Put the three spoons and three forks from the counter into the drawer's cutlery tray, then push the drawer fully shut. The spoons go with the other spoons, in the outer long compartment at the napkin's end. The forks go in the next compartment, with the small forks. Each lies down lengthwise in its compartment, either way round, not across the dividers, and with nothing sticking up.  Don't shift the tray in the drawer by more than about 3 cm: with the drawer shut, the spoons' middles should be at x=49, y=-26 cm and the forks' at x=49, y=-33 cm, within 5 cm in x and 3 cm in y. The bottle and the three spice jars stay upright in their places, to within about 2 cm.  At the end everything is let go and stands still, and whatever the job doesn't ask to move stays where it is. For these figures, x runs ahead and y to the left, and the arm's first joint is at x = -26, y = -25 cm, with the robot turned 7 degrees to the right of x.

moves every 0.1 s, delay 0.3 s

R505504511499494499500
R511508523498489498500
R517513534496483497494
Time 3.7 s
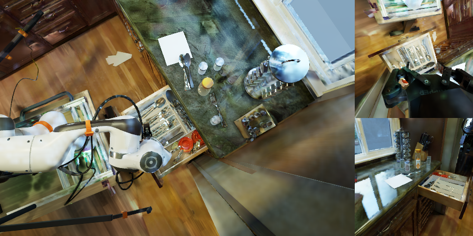C584 R466767255485596522488476596088e358680245

R522516540495480496494
R522514534495482497500
R524514532495481496500
R526512530494480496500
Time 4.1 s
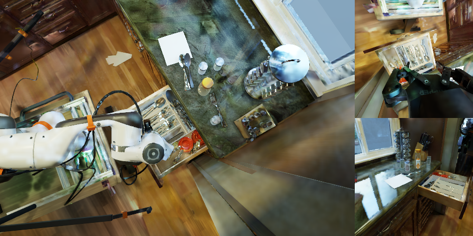C584 R468769262484597520478477595084e360680245

R525510525495482496500
R526510528494481496494
R528511531494480495494
R526509528494482496500
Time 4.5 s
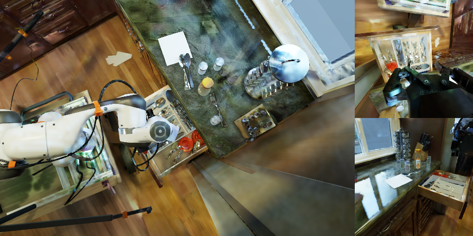C584 R473774275483598513459481589082e368680249

R527510531494481496500
R528511532494480496500
R527510528495482496500
R528511531495481496494
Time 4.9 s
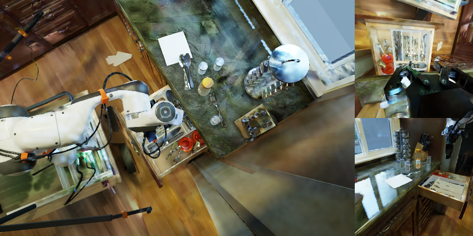C584 R477777283484599507445486582075e374680252

R529512533495479495494
R527510530495481495495
R528511533495481495500
R529511535495480496500
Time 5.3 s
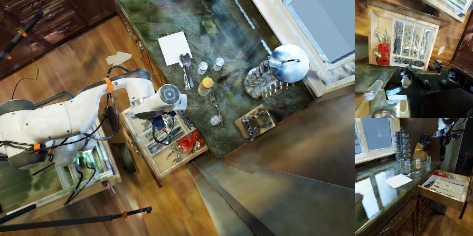C584 R482781293487599500431490572072e380681257

R527509531495482496500
R528510533495481496494
R530511535495480495494
R528510532495481496500
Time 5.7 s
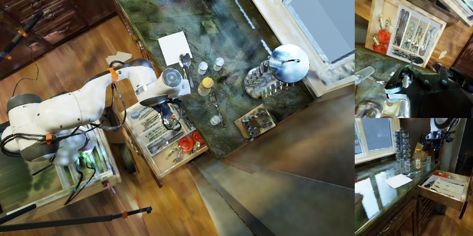C584 R487785303490599495419495558069e387683262

R529511535495481496500
R530512537495480495500
R528510534496482496500
R529511536496481496494
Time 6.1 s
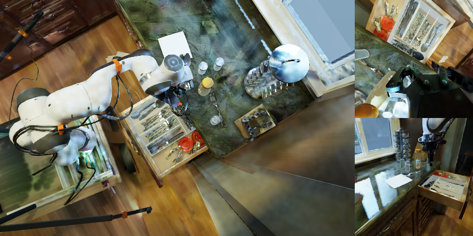C584 R491789313495599489410500543063e393686268

R530511538495479495494
R529509534496481495495
R529511537496481496500
R528510536496481496500
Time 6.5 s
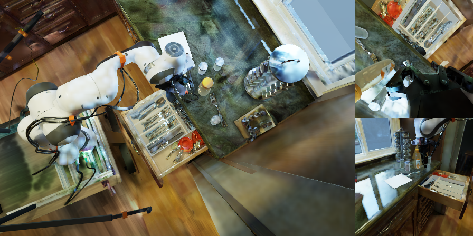C584 R497793323500599485404504527059e399690274

R528510534496482496500
R523507525497487496500
R521505522497489497494
R520503519498489497494
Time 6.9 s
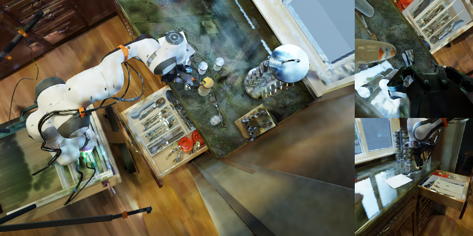C584 R502796333506598482401507509056e404694279

R519502519498490497500
R518502518498491497500
R516502516498492497500
R515502514498492497500
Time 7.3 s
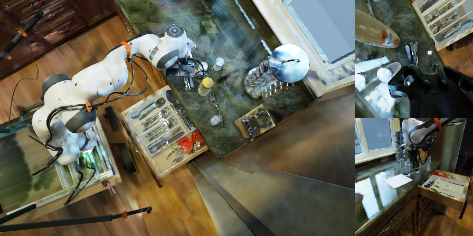C584 R505799339509598480400509498050e407698283

R514501513499493498500
R513501512499493498500
R514500512499493498500
R512499510499495497500
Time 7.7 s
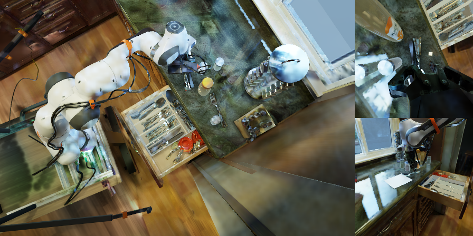C584 R507800343512597479401510492050e409700286

R511499508499496498500
R509498506499497498500
R509498504500497498500
R508498503500498498500
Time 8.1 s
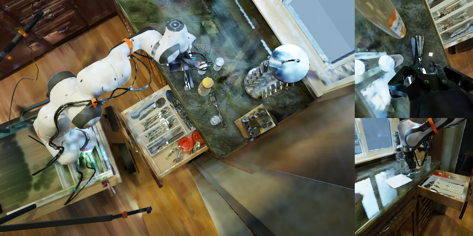C584 R508801345513597479401510488050e410702287

R508498503
R507498503
R505499503
R503500502
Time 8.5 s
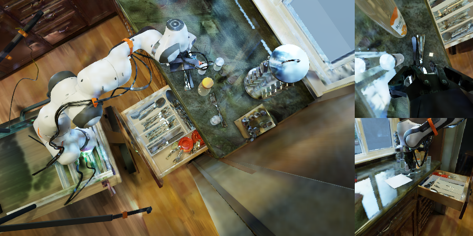C584 R509801346514597479401511487050e410702287

hold
hold
hold
hold
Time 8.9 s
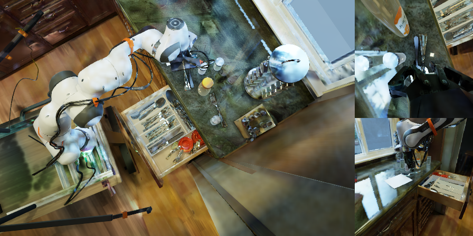C584 R511800346515597479402512486050e411703288

hold
R503507496
R507515492
R507522492
R505526494
R501524496
R499520498
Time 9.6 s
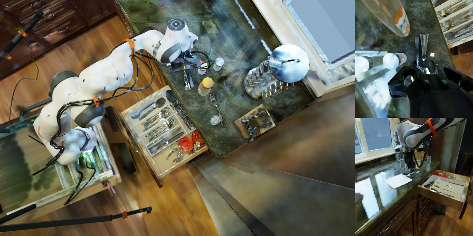C584 R512802346515597480402513486050e411704288

R497512498
R497505498
R497501497
R497500497
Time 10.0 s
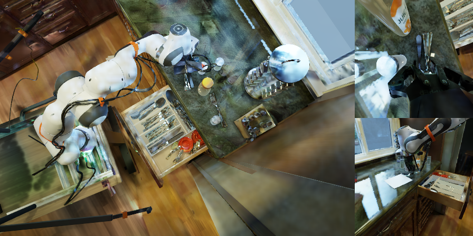C584 R514809345515597480402512485050e414706289

R496500497499500500460
R496500497499500500460
R496500497500500500460
R496500497500500500463
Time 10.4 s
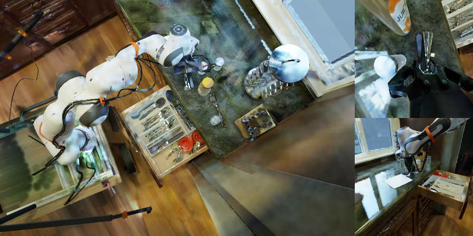C584 R514810345515597480402512485048e414707289

R496500497500501500472
R496501497500501500481
R497500498500501500488
R497500498500501500488
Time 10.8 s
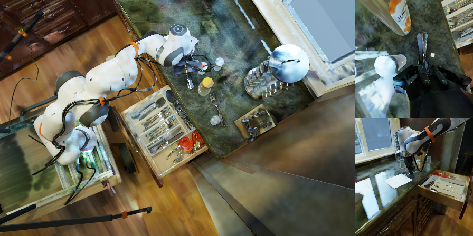C584 R514810345515597480402512485016e414706289

R498500498500501500488
R498500498
hold
hold
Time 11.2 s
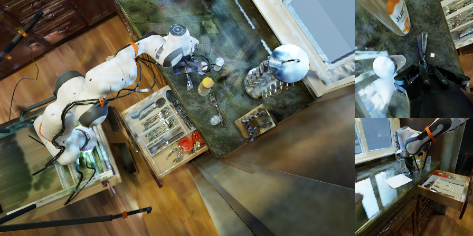C584 R513810345515597480402512485012e414706288

hold
R500487500
R500475499
R490459489
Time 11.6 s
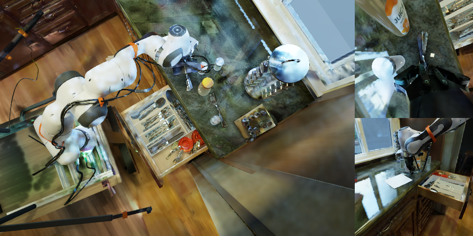C584 R513810344515597480402512485012e413705288

R480446479
R479454479
R482467484
R487483490
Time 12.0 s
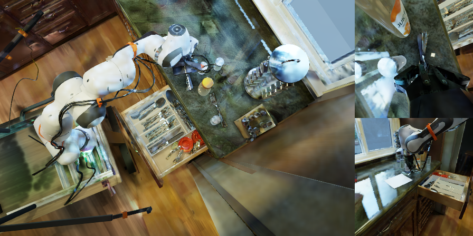C584 R512804343516597480402514486012e411703286

R492494495499498503490
R496498497499498503490
R498497499
R499495500
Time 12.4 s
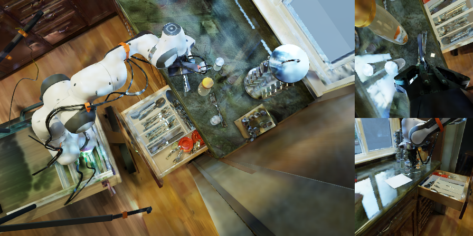C584 R509796339517597480402514487012e406697283

R500495501
R501495502
R501496503
R501497504
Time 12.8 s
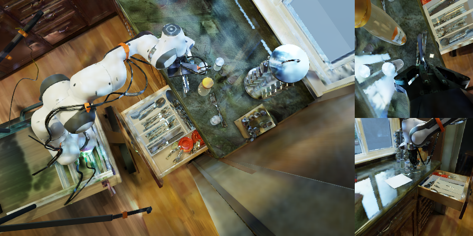C584 R508797338516597479402513486012e406697282

R501499503
R501501503
R501502502
R501502502
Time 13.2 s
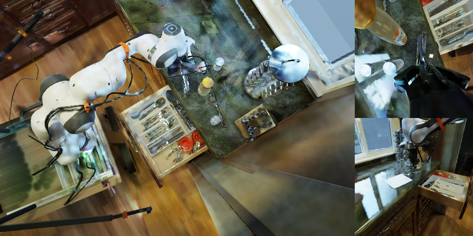C584 R508795338515597479402512485012e406697282

R501502501
R501502501
R501502501
R501502501
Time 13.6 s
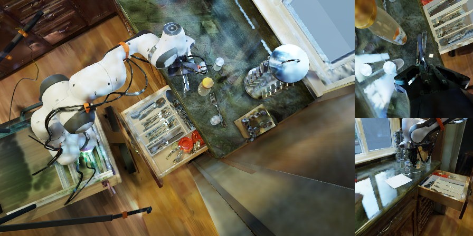C584 R508795339515597480402512485012e406697282

R501502501
R501501501
hold
hold
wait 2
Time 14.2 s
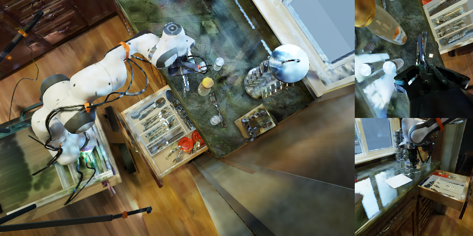C584 R508795339515597480402512485012e406697282

hold
R489501490500506500490
R479503481500511501490
R468504471500516501490
R459503463501519501490
R454501459501519501490
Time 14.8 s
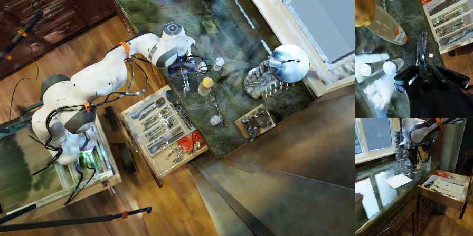C584 R507796339514597479402511487012e406697282

R451499457501520501490
R450498456501520500490
R450499457501520500490
R450500457501520500490
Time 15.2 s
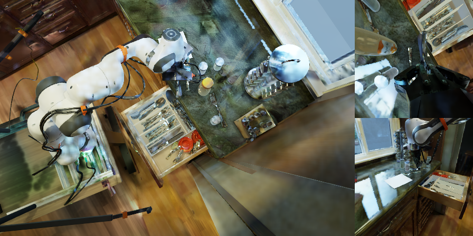C584 R499798330507597477400508505012e402693279

R450501457502520500490
R451502457502520500490
R451503458502521499490
R452504458502521499490
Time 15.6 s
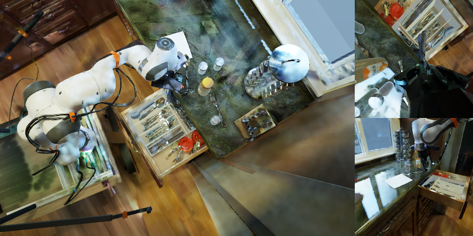C584 R489798322502597476402507521012e396689274

R454505461502520499490
R456511463503522499490
R458517465503524499490
R466517472503520498490
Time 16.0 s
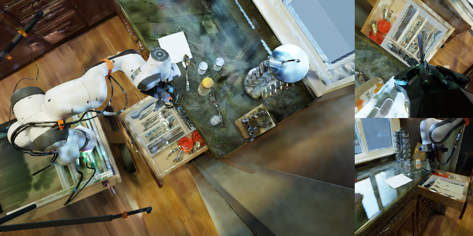C584 R477800311495597476408505539012e389685268

R471526476503521498490
R474533479503522498490
R479529484503519498490
R484535487502519498490
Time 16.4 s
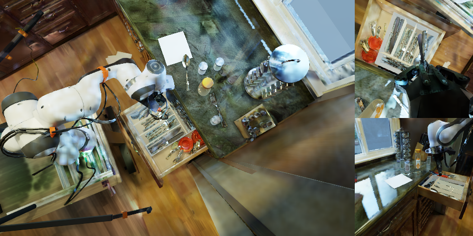C584 R467804302488597479419502558012e384683263

R489541491502520498490
R492544493502519498490
R494550494501517499490
R496552495501516499490
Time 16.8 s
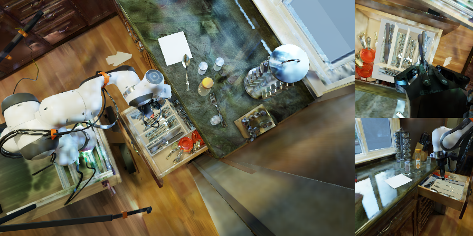C584 R462813299484597483430501572012e385683263

R497553496501514499490
R498549496500511499490
R498544495500507498490
R499535495500505498490
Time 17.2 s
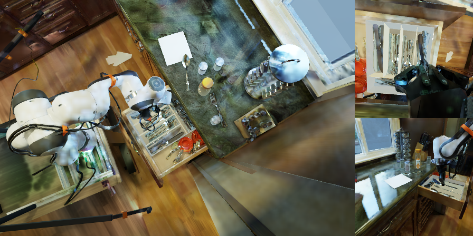C584 R461825299481597486440499580012e391685266

R499527496500504497490
R500516496500503497490
R500508496500503497490
R500503496500503498514
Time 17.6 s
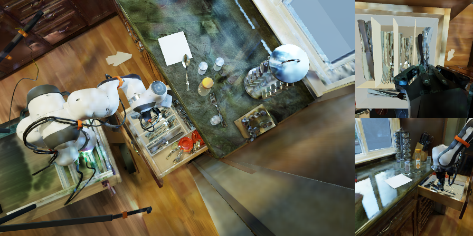C584 R461837298479597487444499583012e398689271

R500501496500503497512
R500500496500503497512
R500501496500503497500
R498501496
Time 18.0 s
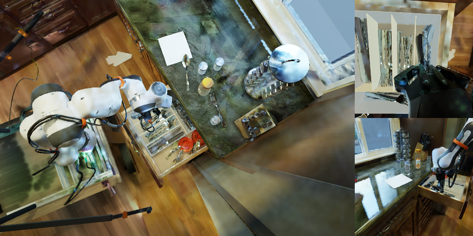C584 R461840298479597487444499583016e400690272

R496501496
R496500496
R496499496
R497498497
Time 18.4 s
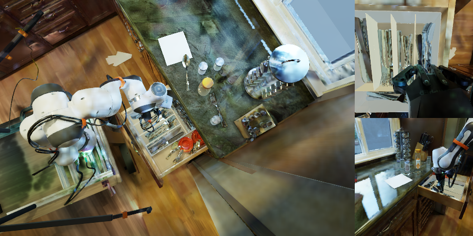C584 R462840298480597488446500584023e400690272

R498497497
R499497498
R501487499
R502478500
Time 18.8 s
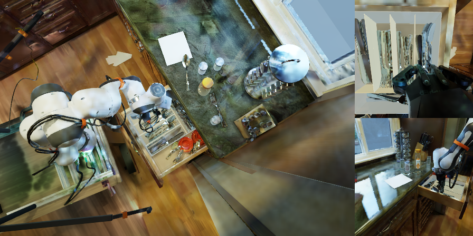C584 R461841298481597488447500585023e400690272

R505466502
R506456503
R509446506
R513438509498498502500
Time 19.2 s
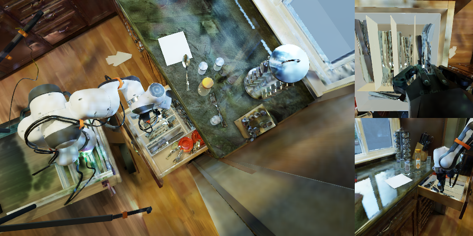C584 R462838298482598489447500585023e398689270

R516434511498498502506
R518433512498498502506
R518434512498498502508
R518436512497499502500
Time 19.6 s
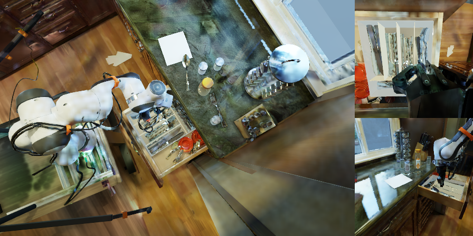C584 R465822300482598490448499585024e390685265

R513455509497499502500
R509474506497499502500
R504491503496498502500
R502499502496498503500
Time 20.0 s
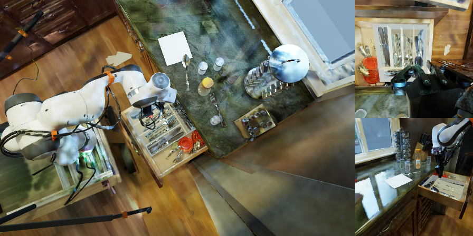C584 R469805302482598491448498585032e385683262

R502500502496498503500
R502500502497499502500
R504500503497499502500
R504501503
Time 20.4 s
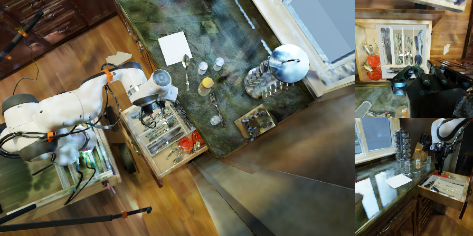C584 R470800303482598491447499585032e384682262

R504501503
R502501502
hold
hold
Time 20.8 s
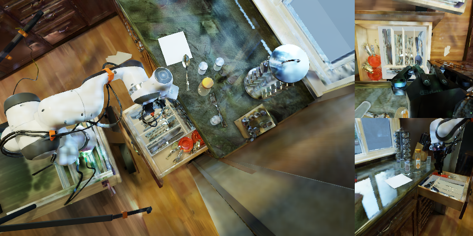C584 R470800303481597488447500585032e385683263

hold
R499499499
R499499499
R499499498
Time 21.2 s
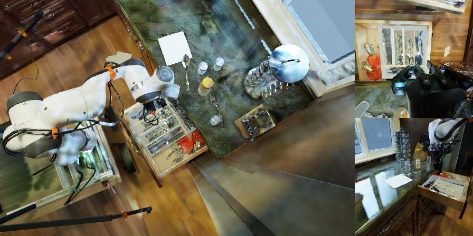C584 R471801304480597487447500585032e387683264

R499499498
R499499498
R499499499
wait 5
R498501499
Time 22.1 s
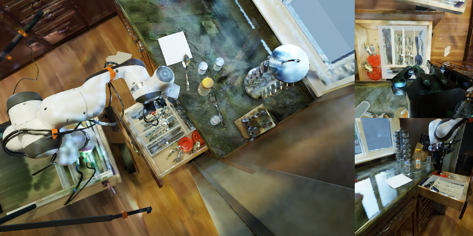C584 R471801304480597487447500585032e386683264

R498501499
R498501499
hold
hold
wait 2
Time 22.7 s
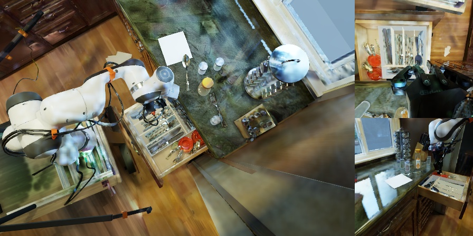C584 R471800303480597487447500585032e386683263

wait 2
R510500509500493499500
R518500518500487498500
R529500528499479497500
R539501536499475497500
R545504540498472498500
R548507543498471498500
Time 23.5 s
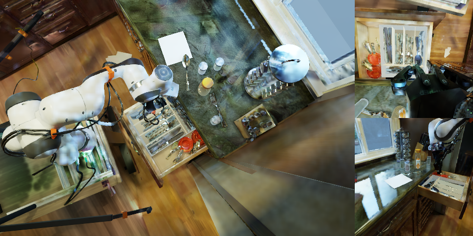C584 R471799305483597486440501580032e387684265

R549509543498471499500
R549509543498471499500
R549508543497471499500
R549507543497471498500
